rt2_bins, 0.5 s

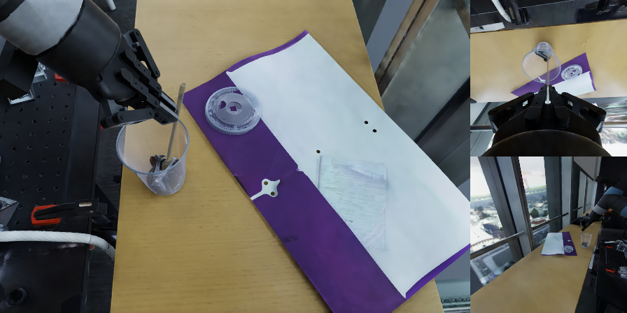R 479 -35 172, 50 -4 -86, 9 100 0, 5. Camera 543 -304 555, 4 46 -89, 100 -7 2

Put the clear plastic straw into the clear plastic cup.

0 128 128 124 128 128 128 255
